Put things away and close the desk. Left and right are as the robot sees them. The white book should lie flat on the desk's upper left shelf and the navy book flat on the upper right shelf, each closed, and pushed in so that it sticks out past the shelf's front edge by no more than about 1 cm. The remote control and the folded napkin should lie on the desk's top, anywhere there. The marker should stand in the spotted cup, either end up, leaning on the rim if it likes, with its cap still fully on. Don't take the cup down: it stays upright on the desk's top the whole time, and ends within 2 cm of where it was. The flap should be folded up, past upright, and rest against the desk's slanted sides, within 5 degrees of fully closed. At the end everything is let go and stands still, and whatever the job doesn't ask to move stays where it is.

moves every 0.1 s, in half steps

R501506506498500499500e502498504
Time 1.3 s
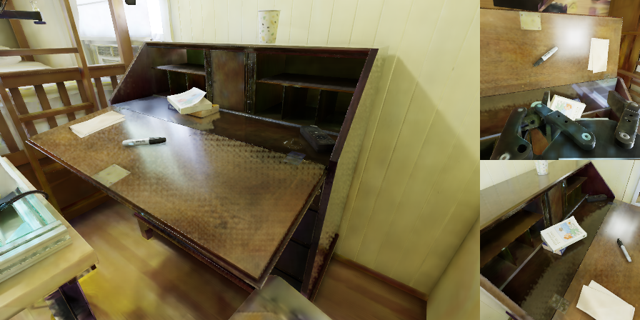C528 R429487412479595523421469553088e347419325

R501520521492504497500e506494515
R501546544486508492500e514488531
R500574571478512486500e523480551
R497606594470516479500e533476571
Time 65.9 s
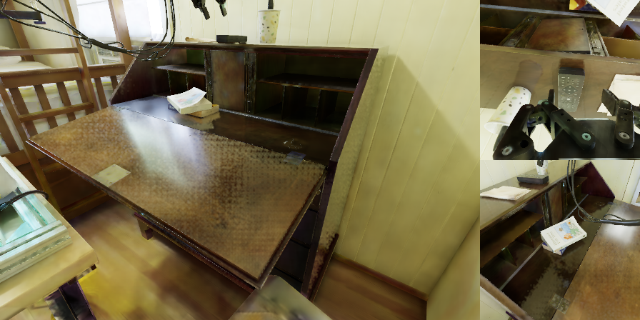C528 R478490503532589533415511552075e387426384

R464570462502502527500e491490485
R458576457502502530500e491488483
R450578451504504534500e488486480
R443580446505504536500e486484476
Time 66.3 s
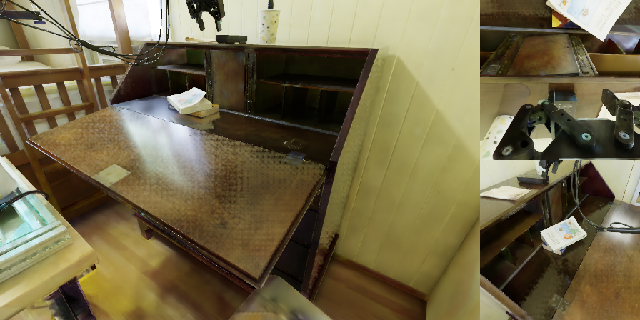C528 R471502500516592535415494553075e388426383

R438578439508506539500e482482474
R432576434511508541500e479480471
R430572430512510543500e477478467
R427570428515514542500e474476465
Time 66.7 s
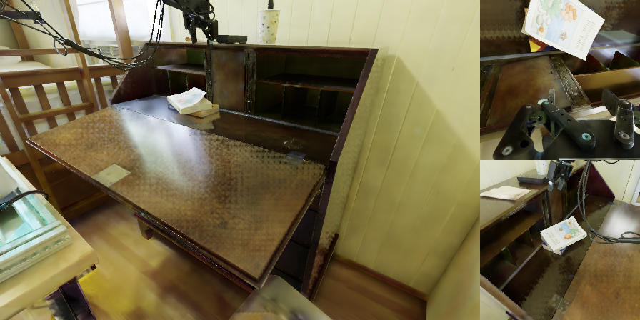C528 R464513496498592540419475553075e388426382

R425564427515516542500e473476463
R425560427518518542500e473476463
R428556426519522540500e471476462
R434550426522524540500e472476461
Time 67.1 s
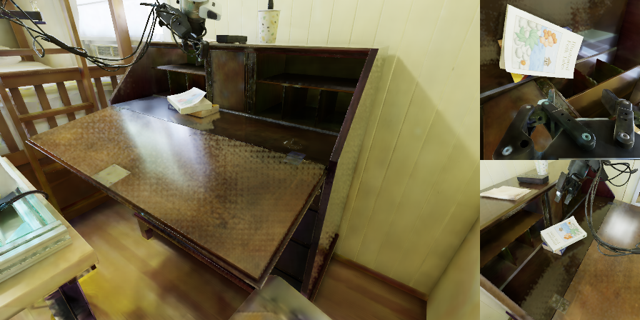C528 R454524490480584550432451555075e387424380

R439546425523528538500e472476461
R445540424523532536500e471476459
R452536425523534533500e471476459
R458532424524538531500e470476461
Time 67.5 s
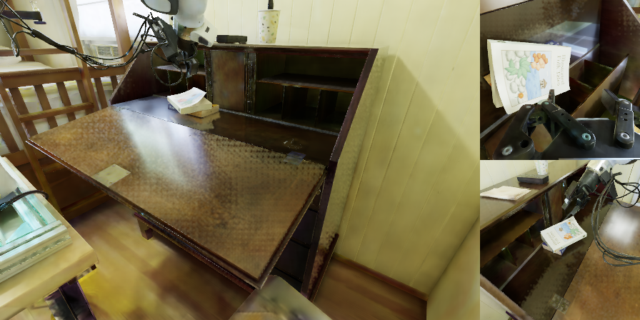C528 R446532484472569567454429554075e386423377

R463530423523540528500e470478461
R470528421522542524500e470478461
R477528419521542522500e470478461
R481526417518544519500e470480461
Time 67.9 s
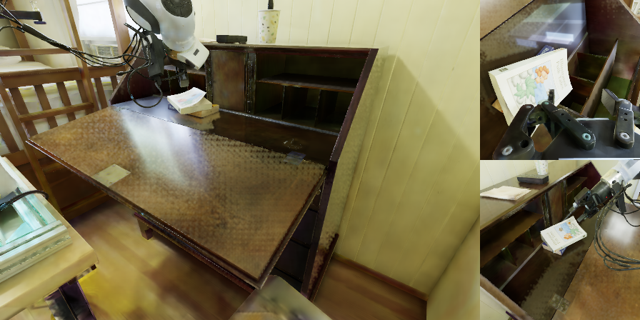C528 R443536477479555581474417550075e385422375

R487524416516544518500e470480461
R489524413513544515500e471480462
R492522413513544513500e470482464
R494522414510542510500e471482465
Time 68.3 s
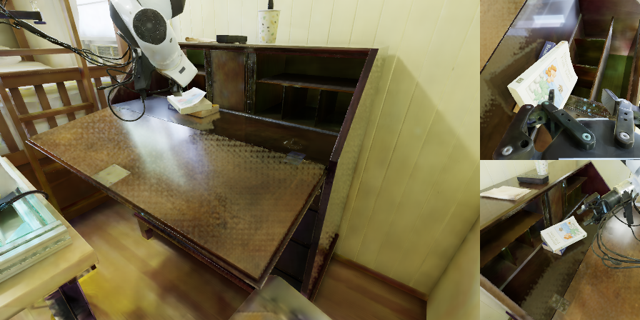C528 R444540470494546588491412546075e384420372

R494522414507540511500e470484467
R494520417505536509500e472484468
R493518421504532508500e473486469
R491516427502528507500e474486472
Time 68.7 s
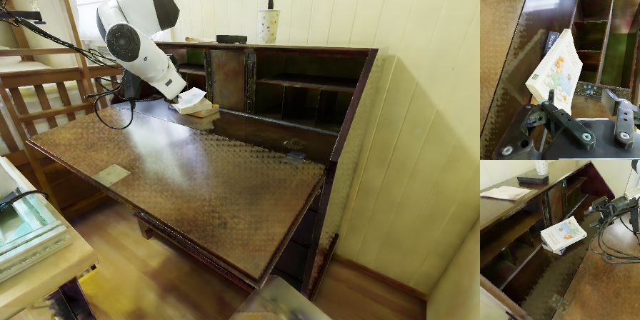C528 R446544462508542590501409542075e383420370

R488514435501524506500e475486473
R484512442499520504500e476488476
R481508452499514504500e477488477
R481506460498508506500e480490480
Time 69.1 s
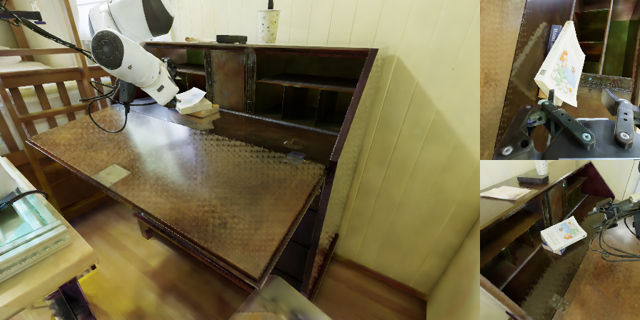C528 R447545458515541590505409541075e382419369

R481504465496506505500
R485502468496504505500
R483502469496504505500
R483504469496504505500
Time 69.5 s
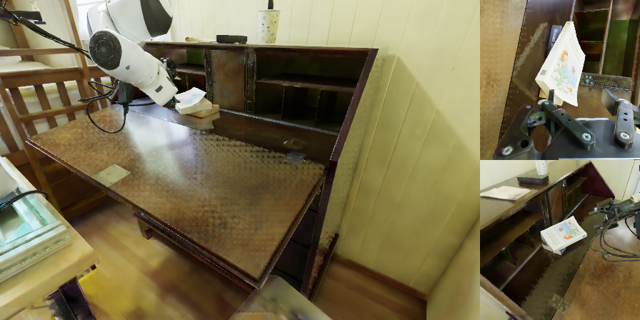C528 R447545458515541590505409540075e382419369

R485502471496504505500
R489500479
R494500488
hold
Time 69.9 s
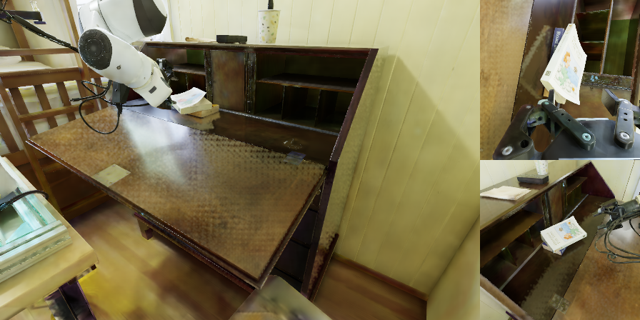C528 R444545454516542589507409541075e379418367

hold
R502504504
R502504504
R501504506
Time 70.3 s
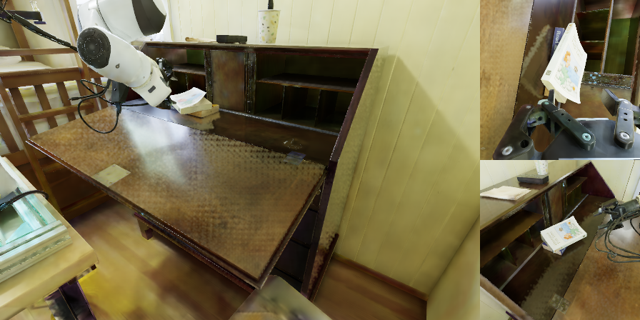C528 R445545453517542589508409541075e379418367

R501502506
R502502507
R502502507
R501502506
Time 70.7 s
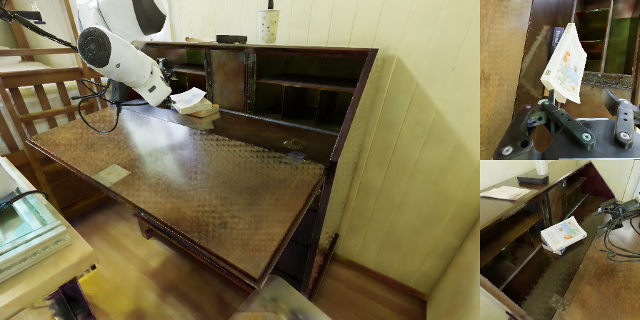C528 R445545453517542589508409541075e379418367

R499504504
R500506503
R499506502
R500506500
R500506500
R500504500
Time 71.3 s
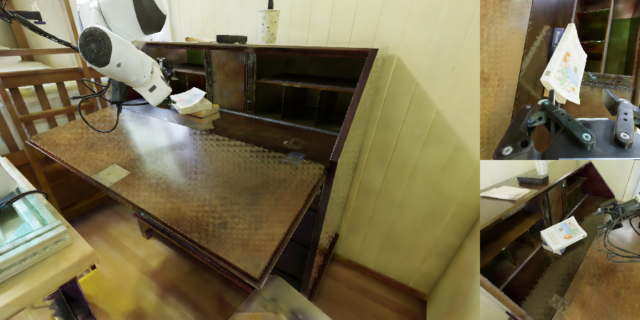C528 R445545454516542589508409542075e379418367

hold
hold
hold
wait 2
R502530501
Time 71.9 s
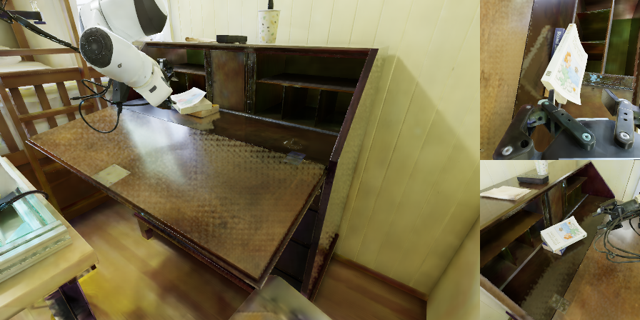C528 R445546454516543589508410542075e380418368

R502560504
R502586507
R505576509
R515570529505502494500
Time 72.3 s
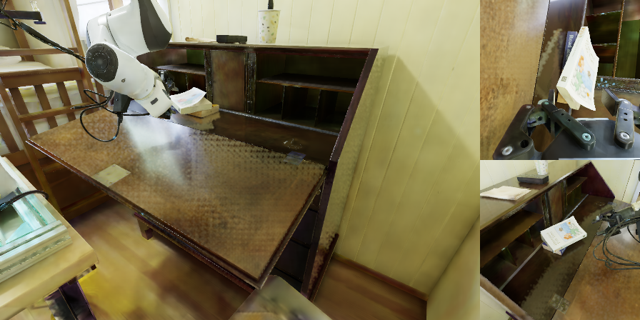C528 R443555454514545588510411544075e386421373

R521558544505504494500
R523548556505504491500
R519536548503502492500
R517520546503502492500
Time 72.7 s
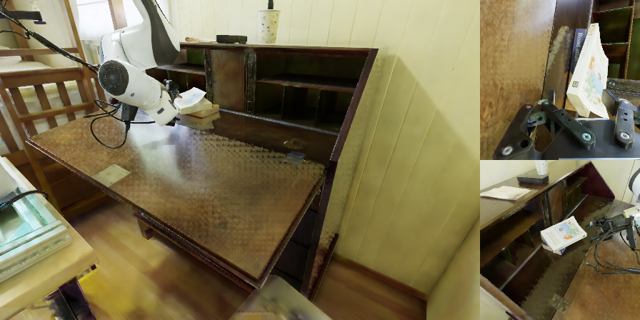C528 R444562461514544589511410543075e392426380

R519508540505502491500
R519500538505504491500
R517498531503504492500
R515500527502504491500
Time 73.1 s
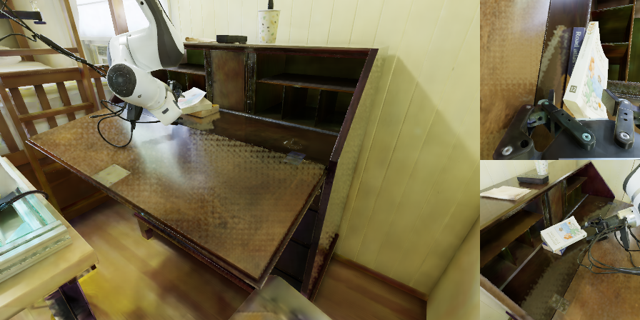C528 R446563466514543589510410542075e394428382

R513502523501504493500
R512502520501504493500
R514502518501504493500
R514502518499504492500
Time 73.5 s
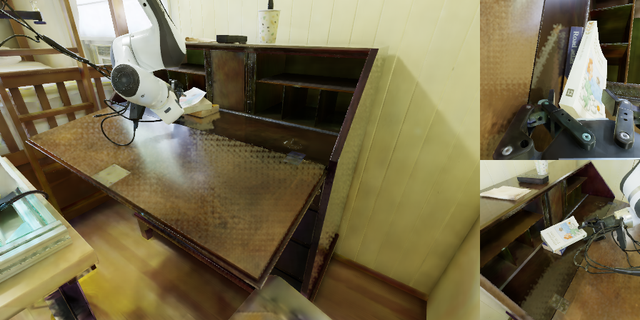C528 R446563469514542590510409541075e394429384

R513502513498504493500
R511502506498504493500
R509502502499504494500
R508502499499504494500
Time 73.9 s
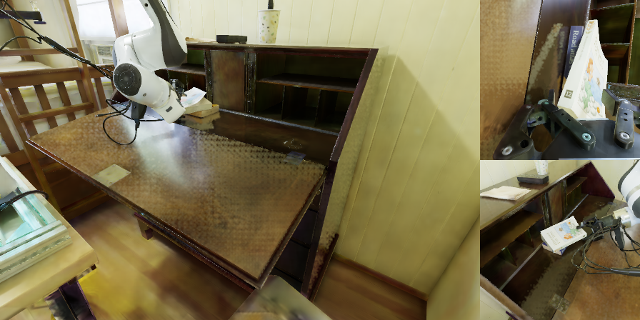C528 R446563471514543589509410542075e394429384

R508502499499504494500
R508500499499504494500
R507500501501504493500
R504500501
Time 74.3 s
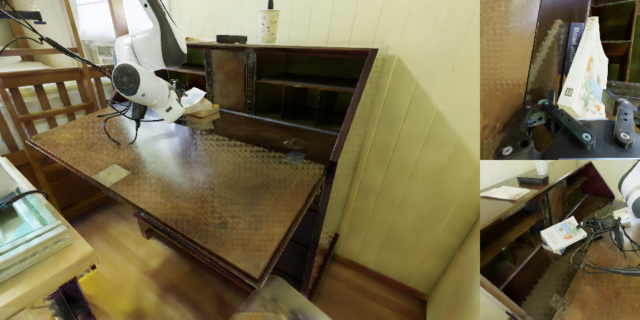C528 R448563471516543589509410542075e394430385

R501502498
hold
hold
hold
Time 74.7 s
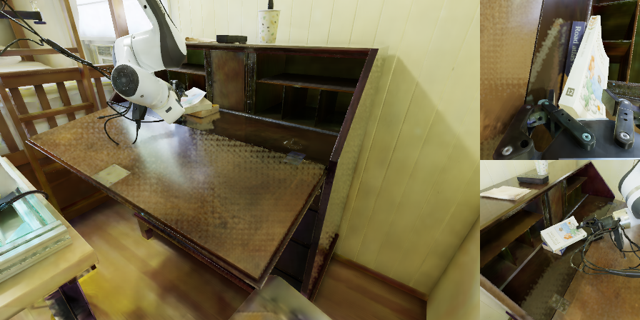C528 R448563471517543589507410542075e394430385

hold
hold
R498498499502500501460
R498498499502500501460
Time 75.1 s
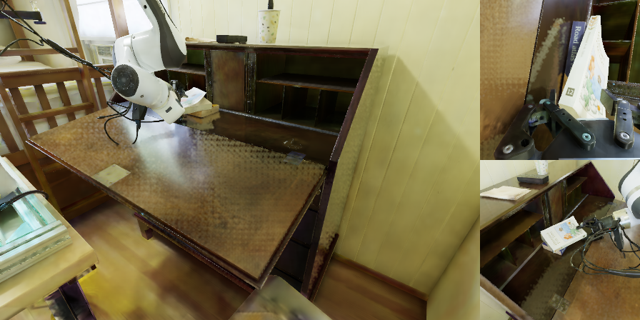C528 R448563471517543589507410542072e394430385

R498498499502500501460
R498498499502500501460
R500496500502500501460
R502494501502500501460
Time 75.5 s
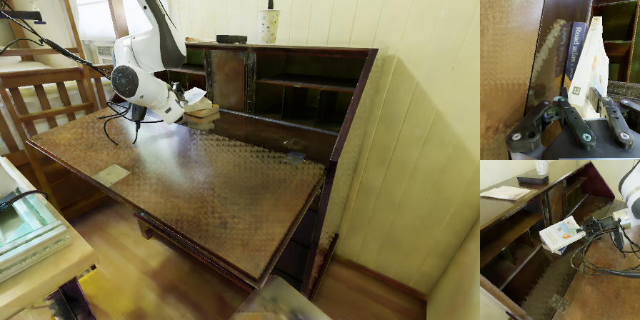C528 R447563471517542589508409542039e394430385

R503496500500500500461
R501496498500500500461
R501496498500500500462
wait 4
R498472493503500500490
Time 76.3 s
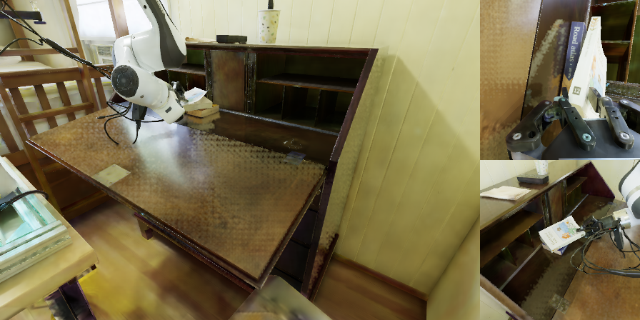C528 R448563471517542589507409541038e394429384

R494446488507500501490
R488428483520500498490
R480420477531500496465
R475426470539498495468
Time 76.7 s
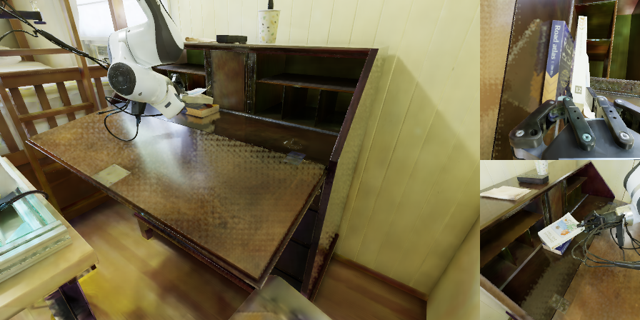C528 R448555471518534592506406534027e392427381

R471436465543498493473
R474440465546498490476
R475432473550498488476
R483444486539498490476
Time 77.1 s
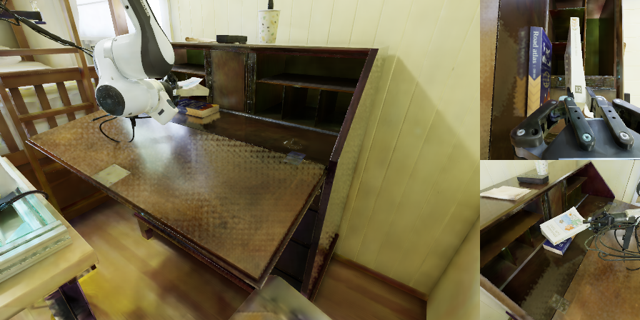C528 R445547466519514597504401514024e394427378

R489464494523496493490
R493478502512496494490
R495480506509496495490
R497480508509496495490
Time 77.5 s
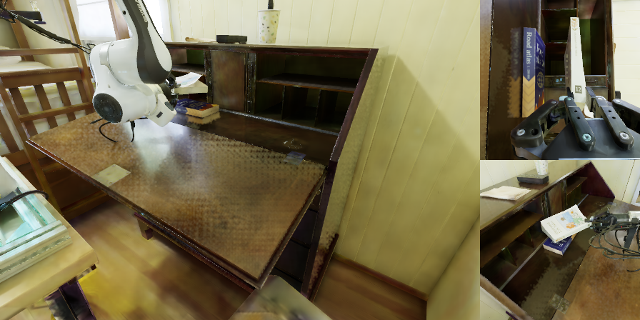C528 R444545465520507598503400507024e395427378

R495480506508496496490
R496486505505496496490
R499494502
hold
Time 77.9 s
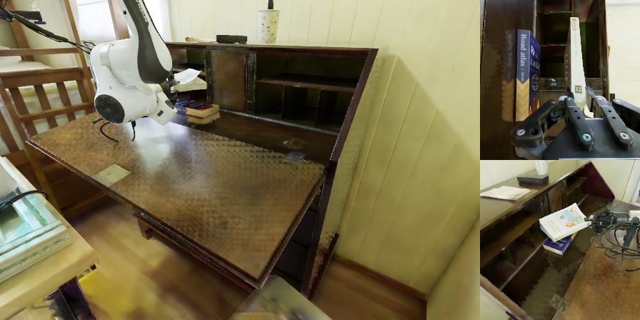C528 R444542465518504598501400504024e395427378

hold
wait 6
R477492520502496501490
R453484537503490500490
R435478551503488500490
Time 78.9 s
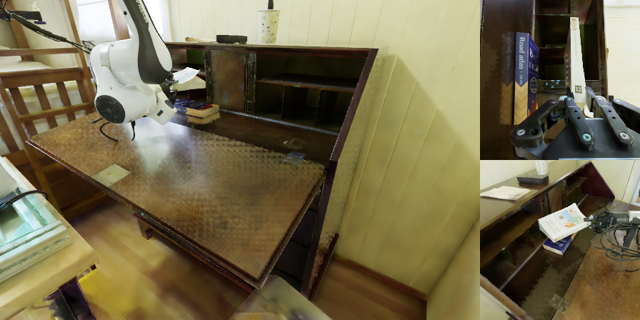C528 R441542467516503599501400503024e395427378

R422474561503484500490
R417468564500484500490
R422464561500486500490
R423460559500488500490
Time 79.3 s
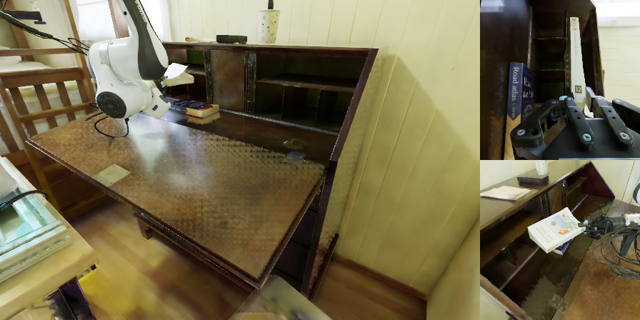C528 R429539476506500600500400500024e393427381

R426462559498490499490
R430464557497492500490
R437468568497492500490
R447468578497492500490
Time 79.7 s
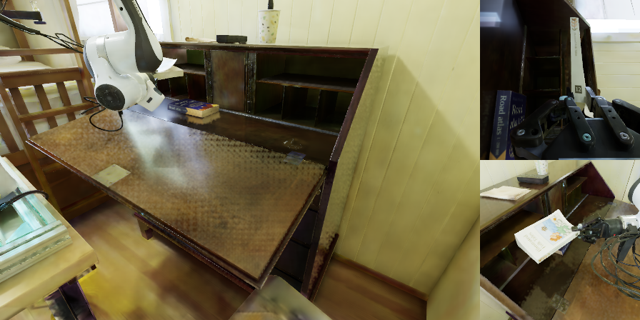C528 R419535485499499600499400499024e389426382

R457472581496494502490
R485478587496496502490
R507486595496498505490
R525492595495500506490
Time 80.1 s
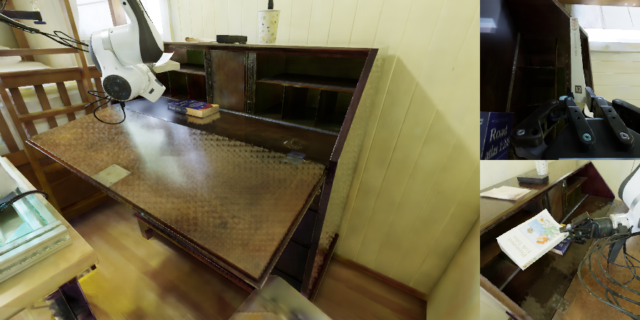C528 R415531495494498600497400498024e387426384

R539504599495502509490
R545512601495502509490
R547514600495504509490
R550516602495504509490
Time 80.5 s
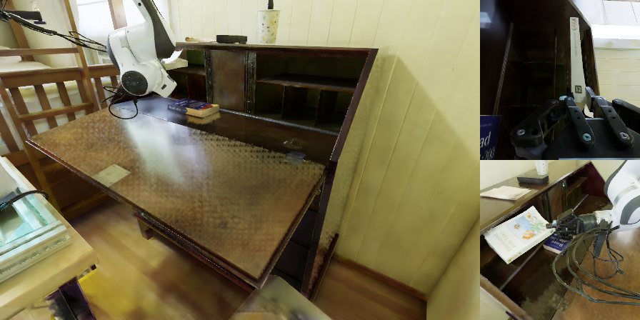C528 R422530508493498600496400498024e390430389

R545516598495504509490
R541514593495502509490
R531514577495502509490
R524514567495502509490
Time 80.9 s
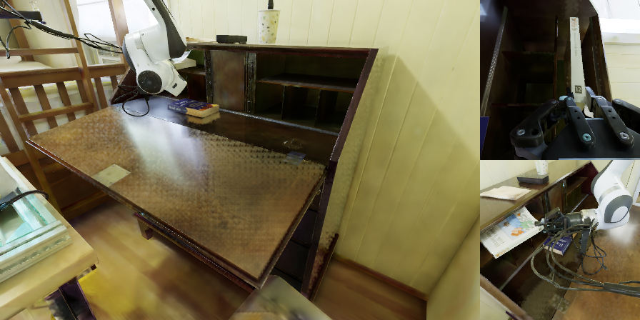C528 R428531518494498600497400498024e394435395

R520516556494502508490
R516516548494502508490
R512514543494502508490
R509512540495502509490
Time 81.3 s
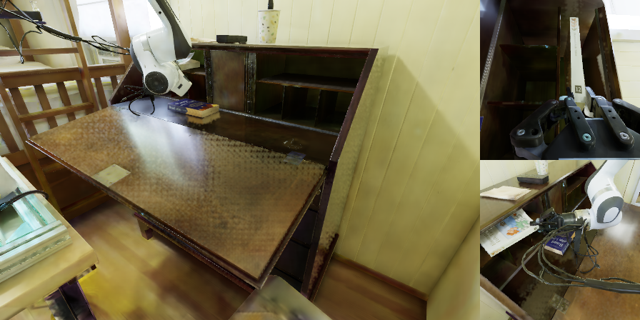C528 R431533523494498600496400498024e396439397

R507510536495502509490
R506510535495500509490
R504510534494500508490
R504508531494500508490
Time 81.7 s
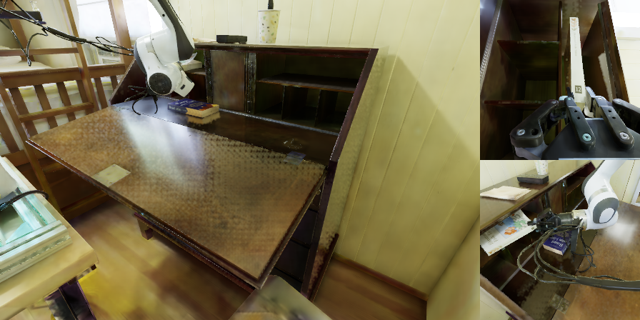C528 R433534526494498600497400497024e397441399

R499508527494500508490
R496506522494500508490
R494506518494500508490
R492504517494500508490
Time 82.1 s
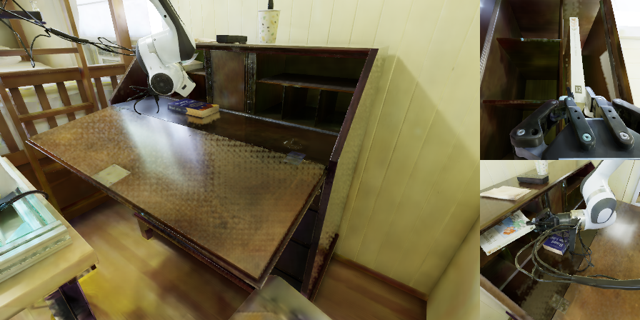C528 R434534527494498600497400497024e397441400

R492504514494500508490
R491504515494500508490
R492502514495500506490
R495500509
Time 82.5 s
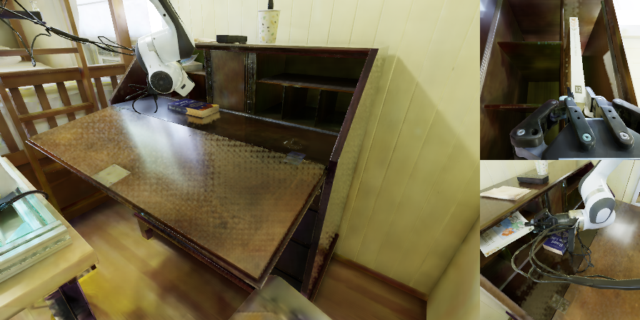C528 R433534528494500600499400499024e397442400

hold
hold
R505500496
R502500497
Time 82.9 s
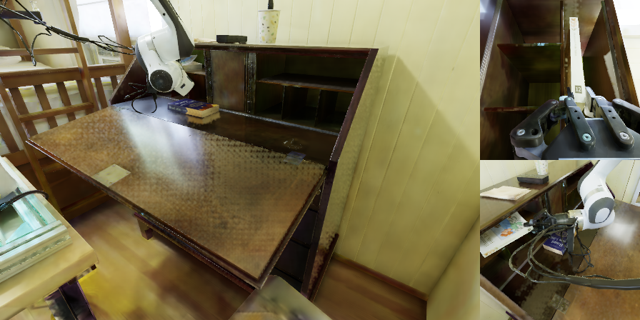C528 R432534529494500600500400500024e396442400

R502500497500502500531
R502500497500502500531
R502500497500502500531
R502500497500502500522
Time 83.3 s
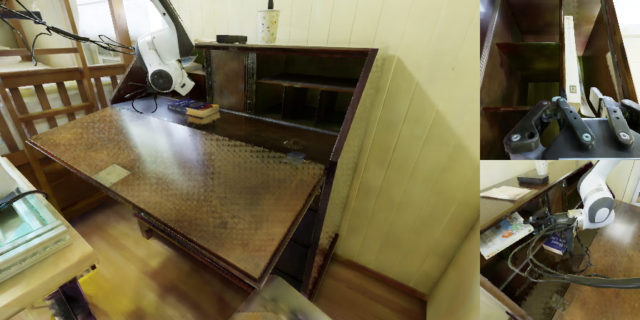C528 R433534529494500600500400500047e396442400

R501502496500502500512
R498504493
R496506495
R496506495
R495506494
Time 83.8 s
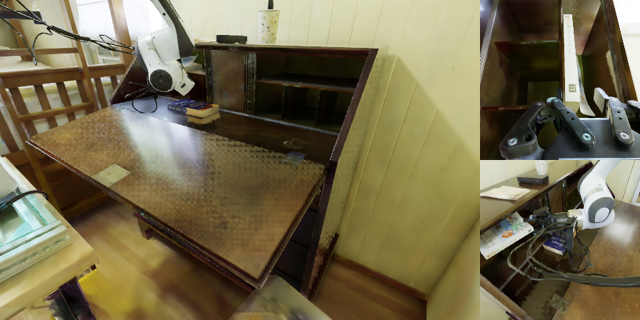C528 R433534529495500600501400500054e396442400

R496504495
R498502496
hold
hold
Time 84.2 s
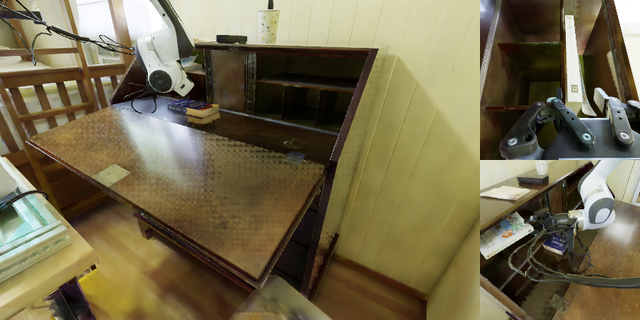C528 R433535529495500600501400500055e396442400

hold
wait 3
R491498470
R483498441
R482498435
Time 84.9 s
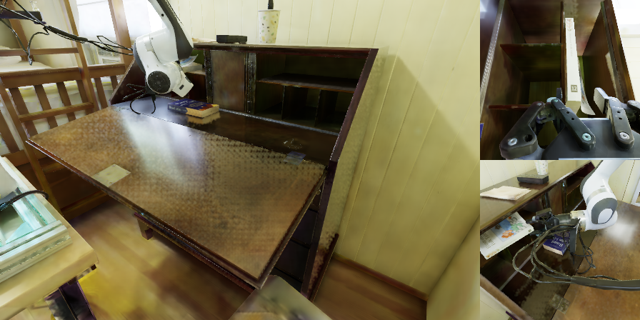C528 R432535525495500600500400500055e396440399

R463512446497502500500
R445526463493502499500
R430540496490504500500
R421550520487504500500
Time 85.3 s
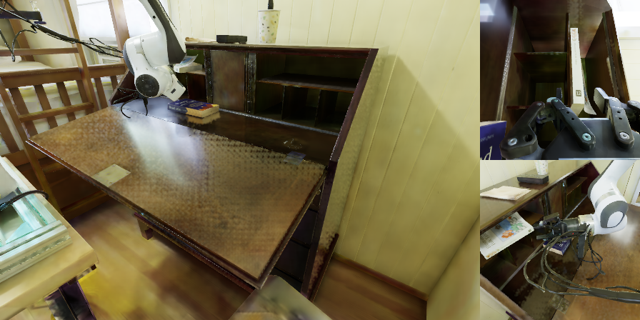C528 R426539520497502600500400502055e394438398

R429550533486504499500
R462542552487502500500
R497534566490502500500
R517528556493502499500
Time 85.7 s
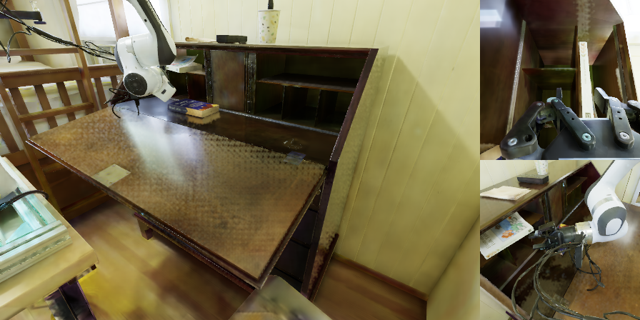C528 R419542525498507600500400507055e391438400

R532526563
R533528561
R532526563
R524526554
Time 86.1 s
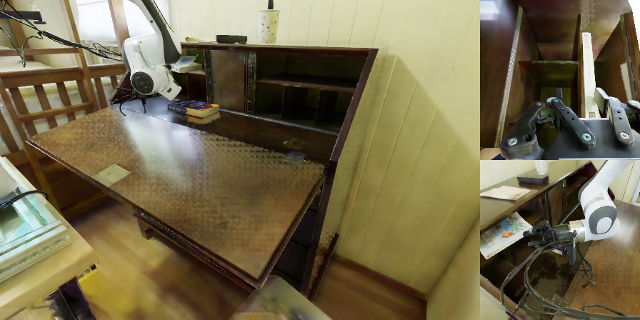C528 R423542530500507600498400507055e393441402

R519526550495498504500
R517524546496498505500
R517524544496498505500
R515522542495498506500
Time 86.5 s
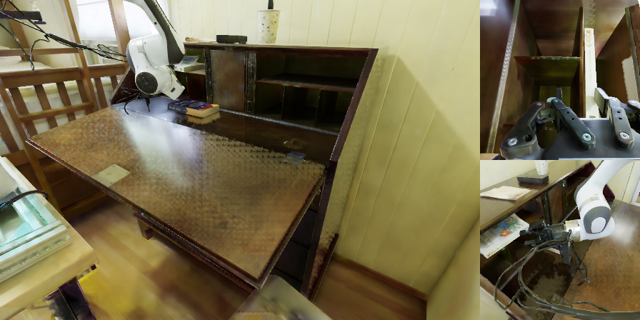C528 R425542534501506600498400506055e394444404

R514524541495496506500
R512522540495496506500
R512522540494496505500
R509524535494496505500
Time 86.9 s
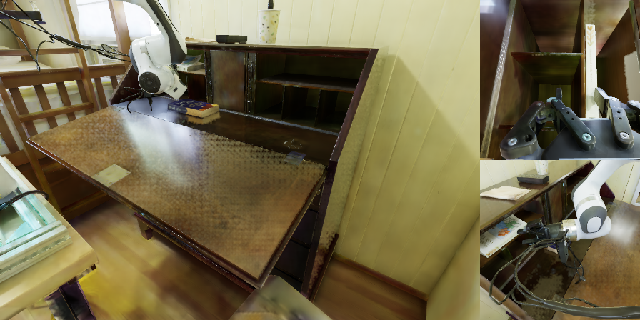C528 R427542536501506600498400506055e394445405

R504524531494496505500
R502524527494494505500
R500524523495494506500
R500522523495494506500
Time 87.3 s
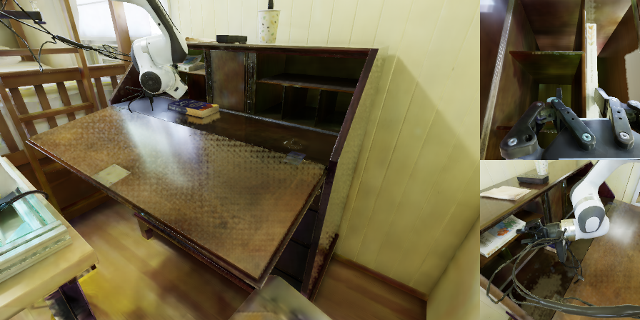C528 R428542537501507600498400507055e395446406

R500522520494496505500
R501520518495496504500
R502512514
R501506508
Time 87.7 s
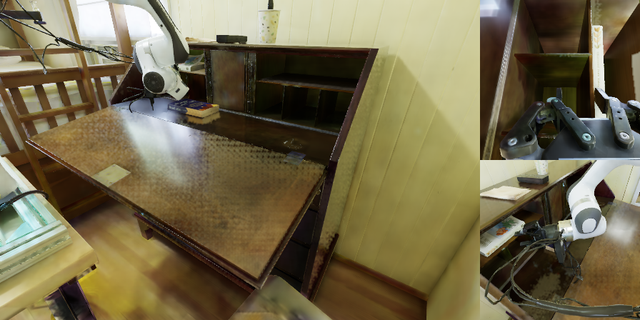C528 R427545540499509600500400509055e395448408

R502500504
hold
R500496497
R498496496
R498496496
R498496496
R498496496
R498496496
R498496496
R498496496
R498496496
R498496496
R498496496
R498496496
R498496496
R498496496
